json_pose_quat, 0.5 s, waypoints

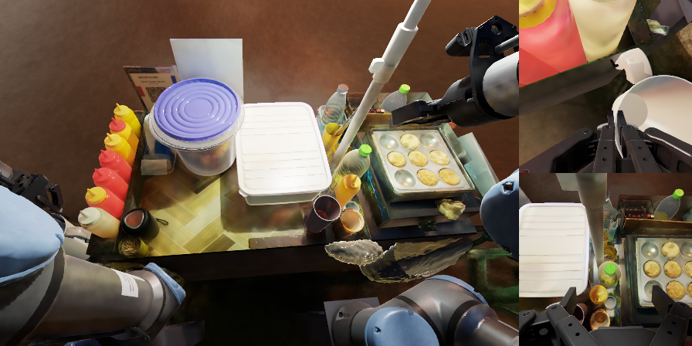R 379 -356 413, 48 0 -88, 2 -100 1, 88. L 339 499 115, -18 -24 -95, -93 35 8, 6. Camera 77 -6 758, 50 -7 -86, -8 -100 4
{"right": {"position": [0.379, -0.356, 0.413], "rotation": [0.004, 0.969, 0.010, 0.246], "gripper": 0.088}, "left": {"position": [0.339, 0.499, 0.115], "rotation": [0.144, 0.567, -0.809, 0.049], "gripper": 0.006}}

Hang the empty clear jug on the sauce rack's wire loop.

{"left": {"position": [0.339, 0.498, 0.105], "rotation": [0.144, 0.568, -0.809, 0.048], "gripper": 0.000}}
